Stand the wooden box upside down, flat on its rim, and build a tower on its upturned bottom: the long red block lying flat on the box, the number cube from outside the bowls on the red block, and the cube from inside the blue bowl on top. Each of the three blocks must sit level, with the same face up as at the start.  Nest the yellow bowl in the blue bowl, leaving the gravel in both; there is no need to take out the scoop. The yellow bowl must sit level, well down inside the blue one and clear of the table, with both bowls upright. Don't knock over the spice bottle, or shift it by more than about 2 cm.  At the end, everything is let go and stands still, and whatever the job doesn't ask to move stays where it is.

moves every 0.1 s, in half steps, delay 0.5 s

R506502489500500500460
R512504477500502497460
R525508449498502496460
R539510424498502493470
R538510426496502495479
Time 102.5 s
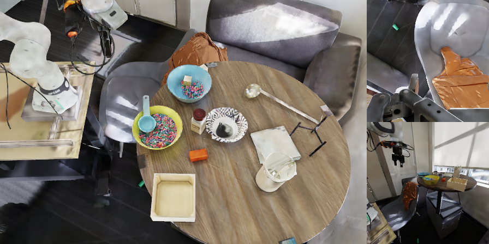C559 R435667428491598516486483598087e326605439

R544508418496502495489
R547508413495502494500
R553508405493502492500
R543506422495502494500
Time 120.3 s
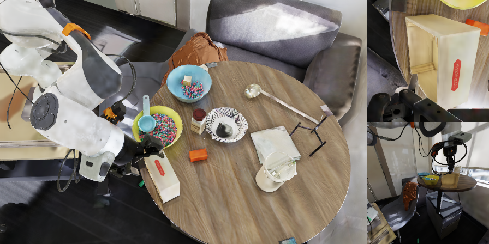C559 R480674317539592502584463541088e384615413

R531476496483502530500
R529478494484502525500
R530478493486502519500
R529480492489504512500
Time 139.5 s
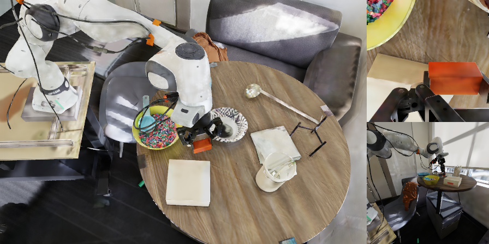C559 R516688337513595473595495530060e408629422

R478510453504468505490
R480518460504472505490
R484520468504476505490
R487522478504480505490
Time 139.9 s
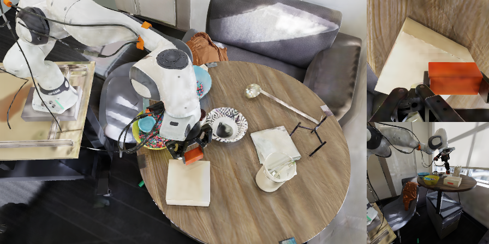C559 R508684324515596475588498547060e405628417

R492516487502486504490
R495516494502490504490
R498514499503494502490
R498516499502494501490
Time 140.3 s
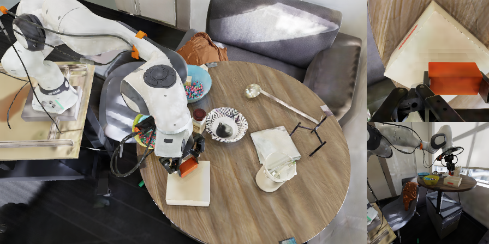C559 R504686316518596478580499560060e404630412

R498516499
R497512498
R498514499
R498516499
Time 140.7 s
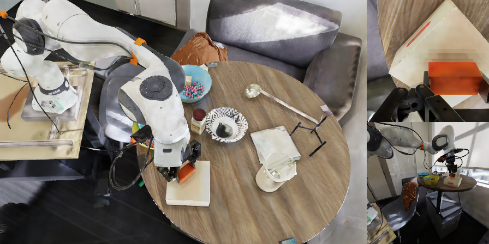C559 R503689314517596480576500565060e404631410

R498514499
R497510500
R497506500
R497504500
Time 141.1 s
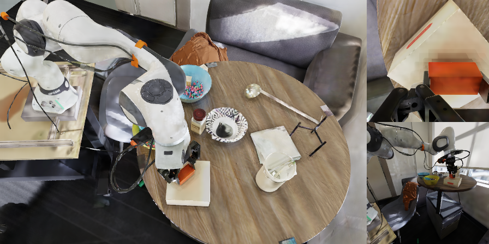C559 R503691314517597480575500566060e405632410

R497502500
R496502502
R496502502
R498502503
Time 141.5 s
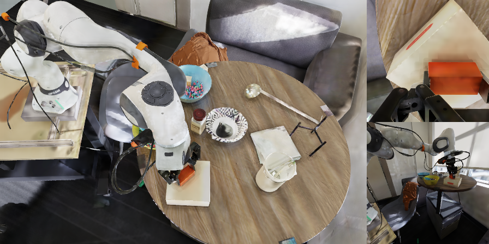C559 R503692314517597480575500566060e405632409

R496500505
R496500505
R496500505
R496500505
R496500505
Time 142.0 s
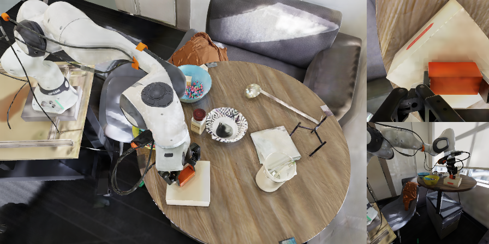C559 R503693314517596480575500566060e405632409

R498500503
hold
hold
hold
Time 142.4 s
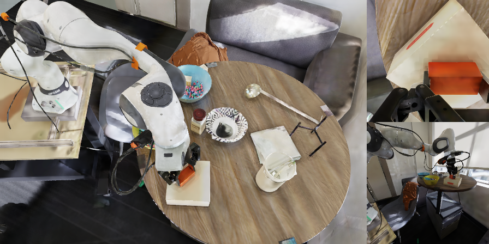C559 R503693314518596480575500566060e405632409

R499500502502500501521
R499500502502500501521
R499500502502500501521
R499498502502500501515
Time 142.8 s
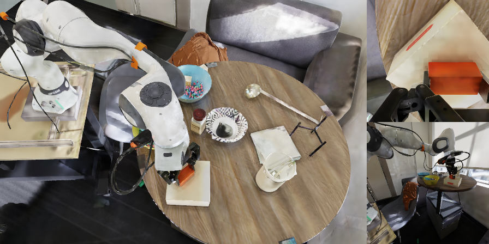C559 R503693314518596480575500566060e404631410

R498486503500500503506
R496472505
R497452520499494502500
R499434534498490503500
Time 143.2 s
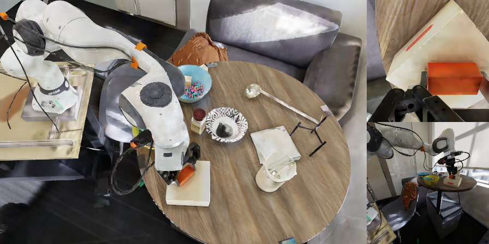C559 R503693314518596481575499566075e404631410

R501434558497482508500
R504438575494478511500
R504450578493476512500
R503468582492474514500
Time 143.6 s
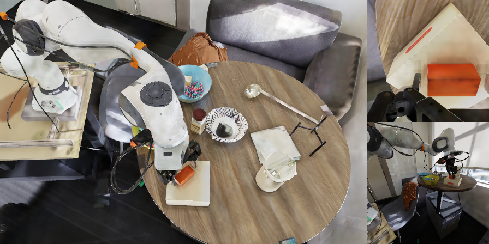C559 R503691315517597482575499567081e404630410

R501480586494472515500
R499488589492470517500
R495492564493478512500
R497492565493478512500
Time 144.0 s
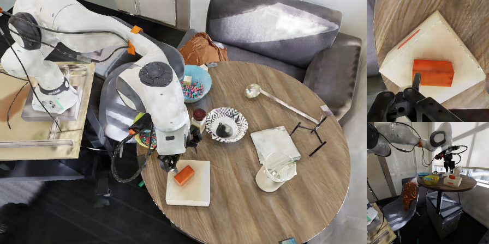C559 R504681325517597483567501574081e402626414

R496492569493476512500
R497492580494472515500
R496492562493478512500
R499492564493478512500
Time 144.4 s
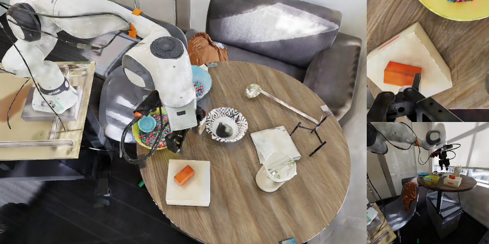C559 R507679339514598483556506583081e401622419

R498494566493476512500
R501496576492472514500
R500496557492478511500
R502496561492478511500
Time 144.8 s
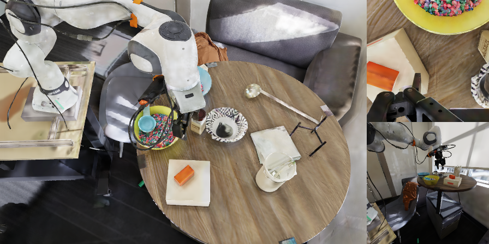C559 R508678350511598484544510589081e399620424

R501498566492476511500
R502500574492472514500
R501498556493478510500
R503500557493478510500
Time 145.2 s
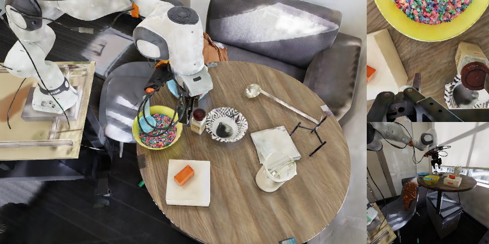C559 R510678362508598484531513594081e398618427

R503500560492476511500
R505502571490472513500
R505500554492480511500
R507502558492478511500
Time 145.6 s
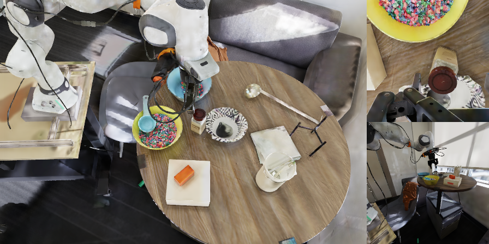C559 R511678374505598483518515597081e398617431

R509504559492476511500
R513506567492472511500
R511504548491480508500
R512506551491480508500
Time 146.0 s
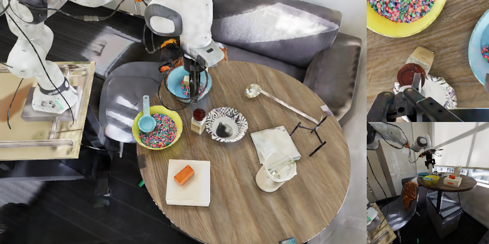C559 R513679385502598483504517598081e398616434

R515508554490476510500
R518512563489472512500
R517510548490480510500
R522514551490480510500
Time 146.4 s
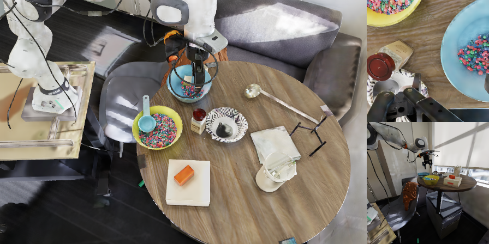C559 R514680397500598482490518598081e398616437

R526516552490476510500
R532516561490472510500
R530510543490480507500
R532510547488480509500
